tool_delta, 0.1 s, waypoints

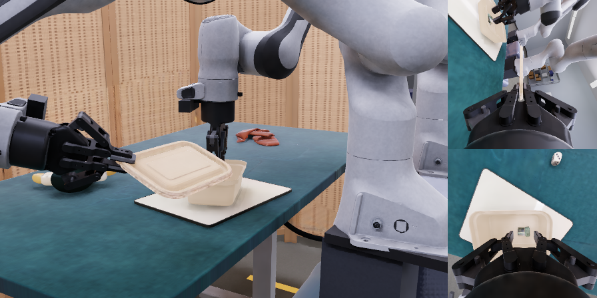R -14 279 1027, -1 100 1, 17 0 99, 49. L -158 180 702, 95 25 19, 29 -94 -21, 8. Camera 340, 0 22 97, 100 0 0

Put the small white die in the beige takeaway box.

R506503473500499500500 L501500500500500499492
